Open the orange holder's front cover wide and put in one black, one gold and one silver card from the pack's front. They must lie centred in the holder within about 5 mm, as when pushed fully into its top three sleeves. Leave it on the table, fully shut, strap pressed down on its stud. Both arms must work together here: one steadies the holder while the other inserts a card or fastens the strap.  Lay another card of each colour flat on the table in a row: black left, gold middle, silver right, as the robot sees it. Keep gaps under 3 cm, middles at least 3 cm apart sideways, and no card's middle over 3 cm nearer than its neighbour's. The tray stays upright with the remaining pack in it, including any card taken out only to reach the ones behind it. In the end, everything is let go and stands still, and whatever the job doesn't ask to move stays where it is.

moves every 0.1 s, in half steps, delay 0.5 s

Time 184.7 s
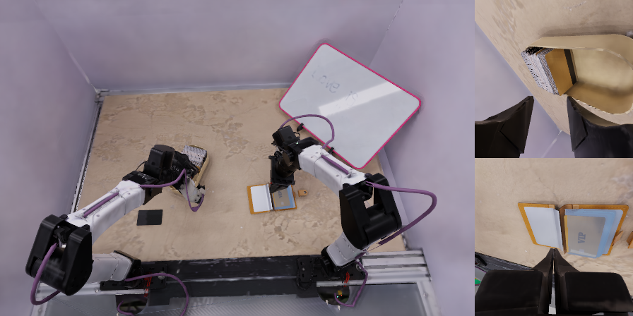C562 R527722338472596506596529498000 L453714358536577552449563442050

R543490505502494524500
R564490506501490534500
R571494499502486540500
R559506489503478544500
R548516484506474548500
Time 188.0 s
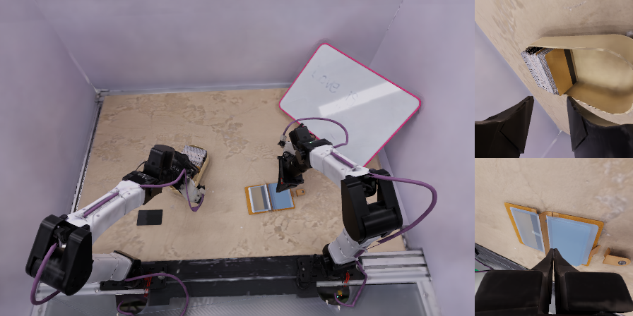C562 R534727340459591504591540509000 L453714358536577552449563442050

R527490492502498498500
R523490494
R517490493
R513490494
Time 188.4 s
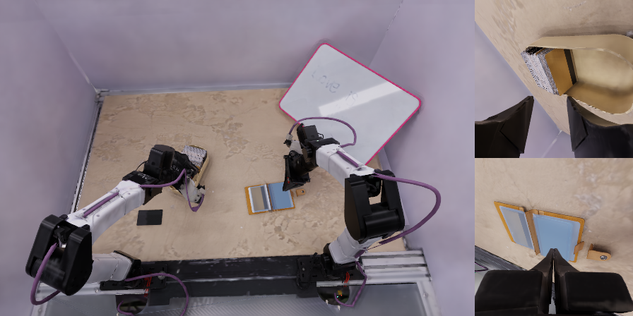C562 R539727341461592505592539510000 L453714358536577552449563442050

R509488493
R507488493
R507488493
R507488493
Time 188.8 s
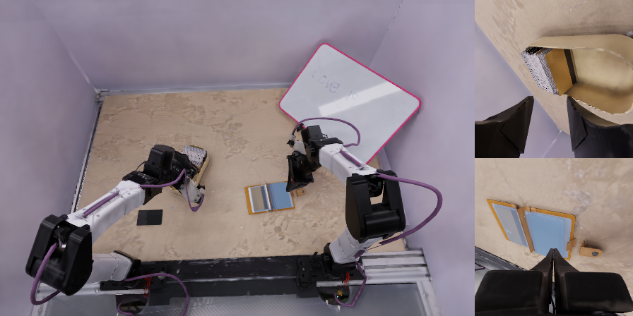C562 R542727341462592505592538510000 L453714358536577552449563442050

R505490495
R503494495
R501498494
R499502494
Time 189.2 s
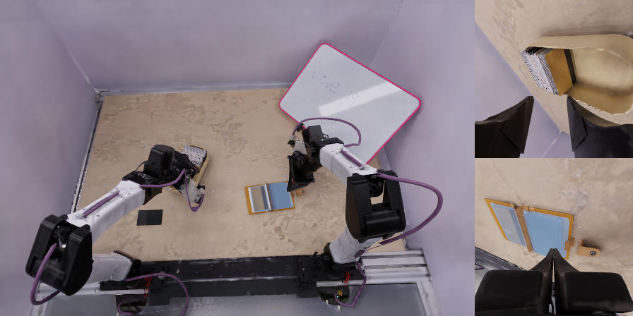C562 R543727341462592505592537510000 L453714358536577552449563442050

R499502496
R499502496
R499502496
hold
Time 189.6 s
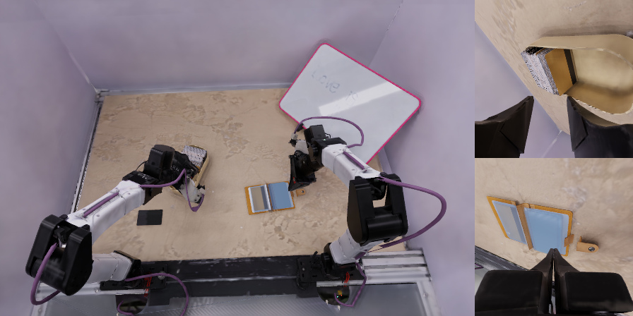C562 R543725341462592506592537511000 L453714358536577552449563442050

hold
R500502498
R500502498
hold
hold
hold
hold
R500502498
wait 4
L500514502
L500526502
L500528502
L498534502
L499530504
L499526506
L501526504
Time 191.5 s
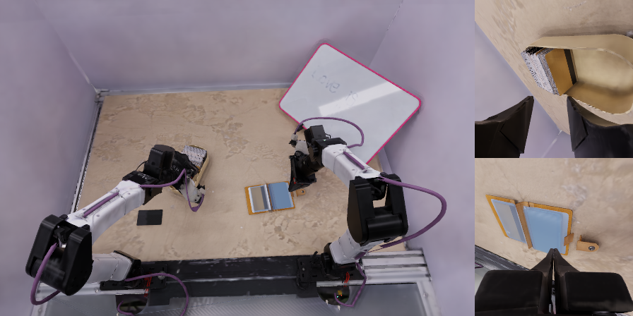C562 R543725340462592505592537511000 L453715358536577552449564442050

L501524504
L501524504
L500520502
L500518502
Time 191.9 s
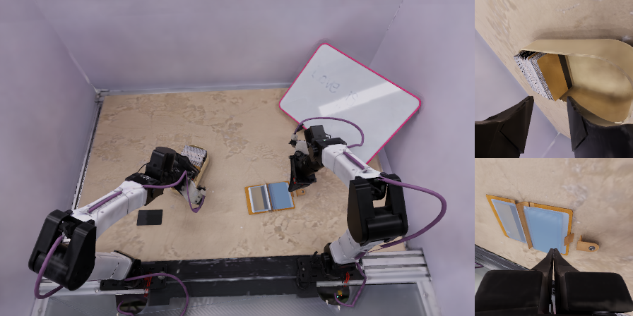C562 R543725340462592505592538511000 L453719358536577552449563442050

L502516502
L502514500
L500512498
L500510498
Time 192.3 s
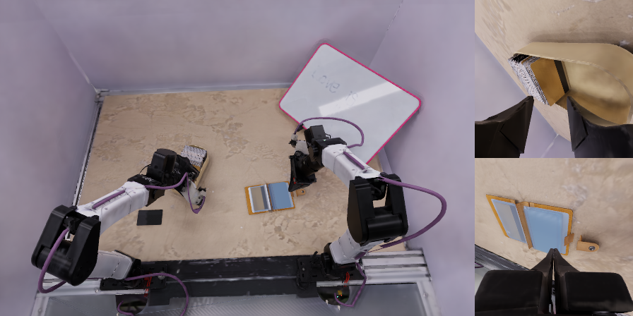C562 R543725340462592505592538511000 L453722358536577552449563442050

L500508500
L500508500
L500508498
L500508498
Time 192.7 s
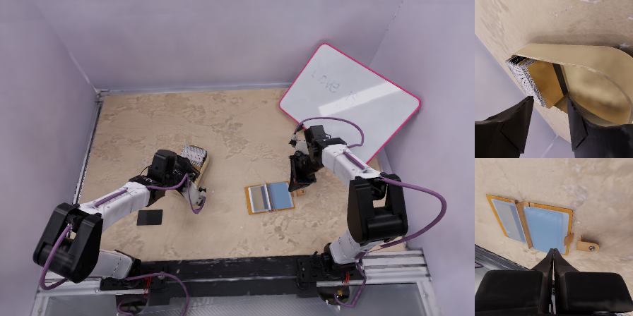C562 R543725340462592505592538511000 L453723358536577553449563442050

L500506498
hold
hold
hold
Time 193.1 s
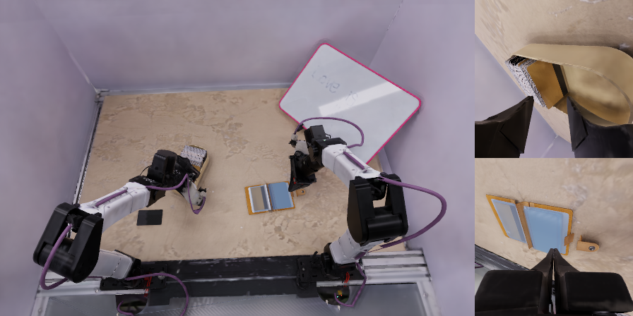C562 R543725340462592505592538511000 L453723359536577553449564442050

hold
L502500500500500500495
L502500500500500500495
L502500498500500500492
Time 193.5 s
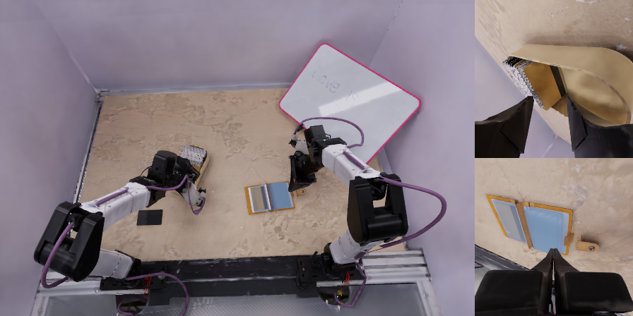C562 R543725340462592505592538511000 L453724358536577552449563442050

L502502498500500500492
L502500500500500500492
L502500500500500500492
L502500500500500500492
L502500500500502500492
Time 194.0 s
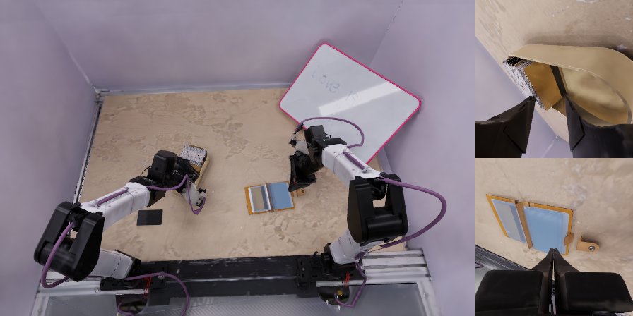C562 R543725340462592505592538511000 L453724358536577553449563442045

L500500500500500500493
L500502498498500500495
L499502496
L499504496
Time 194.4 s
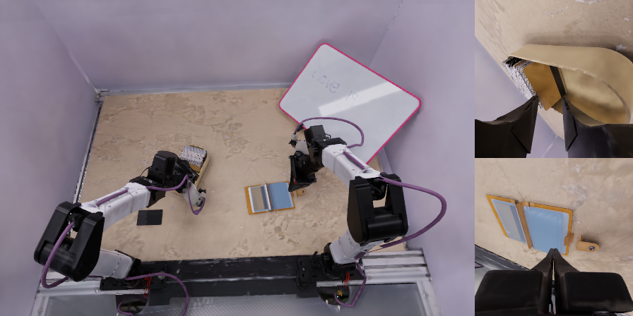C562 R543725340462592505592538511000 L453724358536577553449564442033

L499504496
L499504496
L499504496
L499502496
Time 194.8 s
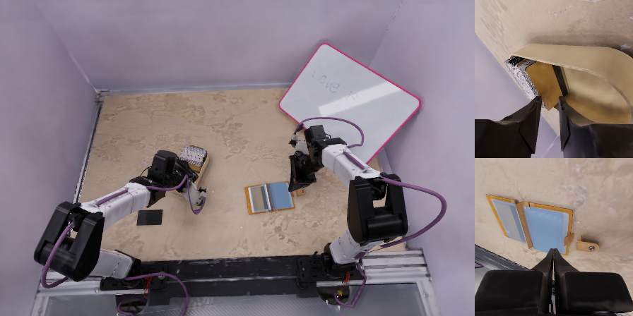C562 R543725340462592505592538511000 L453723359536576553449564443026

L499504496
L499504496
L496504490
L495504483
L492504477
L490506473
L489508471498500500495
L489510471498500500495
L492510475498500500492
L493512479496500503494
L493510483
L493508483
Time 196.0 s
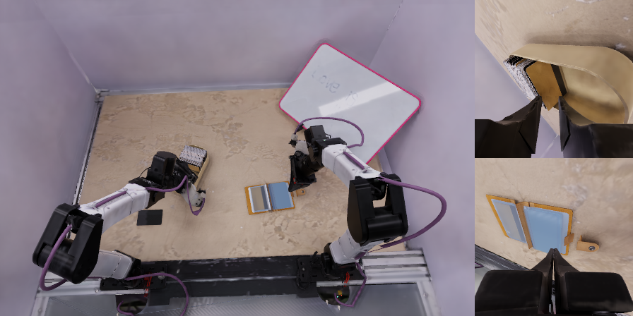C562 R543725340462592505592538511000 L452723357536576553449564443025

L493506483496500501518
L493506483496500501518
L494504491498500500513
L500496500
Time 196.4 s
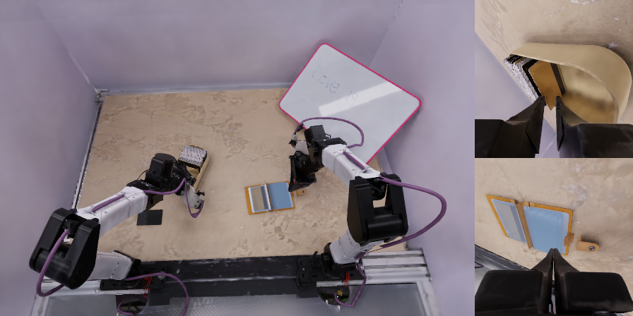C562 R543725340462592505592538511000 L452723356537576554449565443017

L502496502
L502496500
L502496500
L500496502
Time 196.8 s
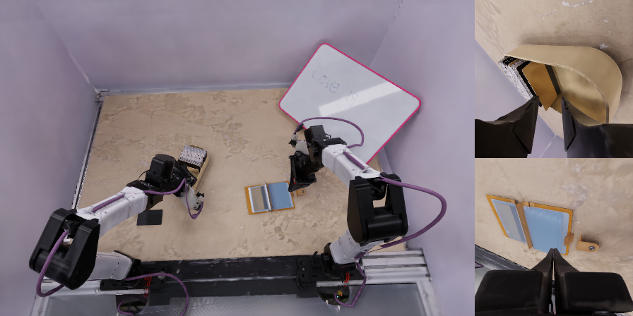C562 R543725340462592505592538511000 L451724355536578552448563442034

L502496500
L502496500
L502496500
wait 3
L502496502
L502496502
L503496504
L503496504
L501496504
L503496504
L502496502
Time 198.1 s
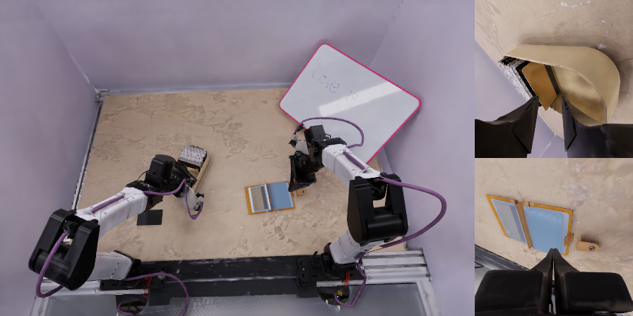C562 R543725340462592505592538511000 L451724355536578552448563442035

L502496502
L500496502
L501496504
L500496502
L500496502
L500496502
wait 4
L502504502495496495500
L506508501490492489500
L510510500485490484496
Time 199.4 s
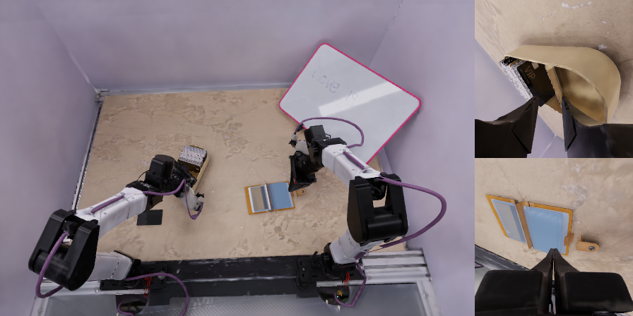C562 R543725340462592505592538511000 L452724355536577552448563442035

L512512500480486479500
L512510498478484477492
L510510498476484475493
L508508497474484476492
L507512495474484476492
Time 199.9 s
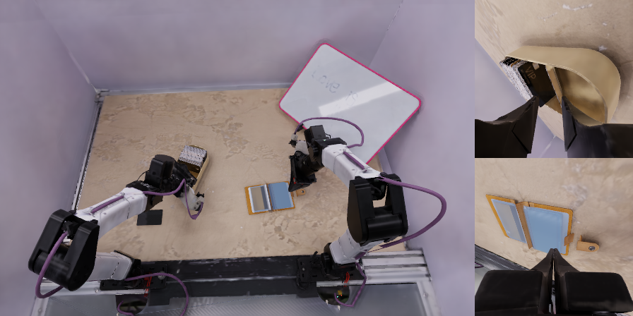C562 R543725340462592505592538511000 L452724354538577551450563441034

L509512493472484478492
L511512490472484478492
L507510493477488483494
L504510497482490489500
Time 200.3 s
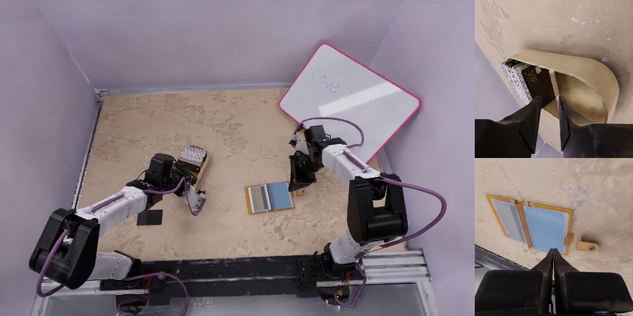C562 R543725340462592505592538511000 L454724354543576549459564435025

L502512498485494492494
L500510500487494496495
L500508500489496498495
L498508502489496498495
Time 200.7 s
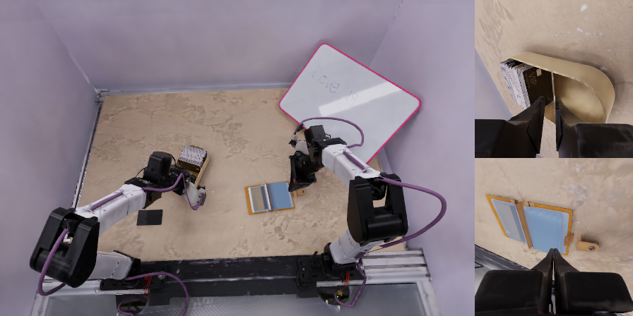C562 R543725340462592505592538511000 L455724353548575545470562427014

L498506502492496499500
L498506500494498499500
L498506498
L498506498
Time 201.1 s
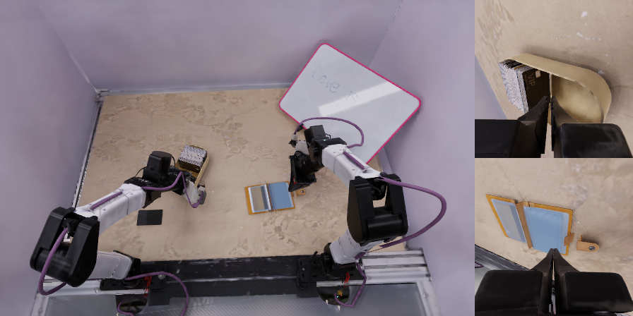C562 R543725340462592505592538511000 L455725352549575543473561425005

L500506498498500500506
L499506496
L497506496
L497506496
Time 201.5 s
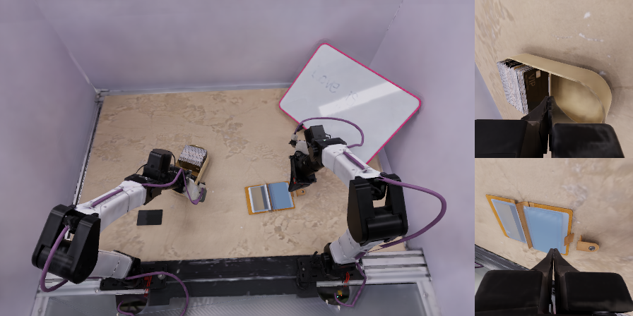C562 R543725340462592505592538511000 L455725353549576542474559423000

L499506496
L497506496
L497506496
L497506496
L497506496
L497506496
L494502499
L488498500500498502500
L484488501502498502500
L482478501504496501500
L482462499506496501500
L483448497511496502500
L489428496514498500500
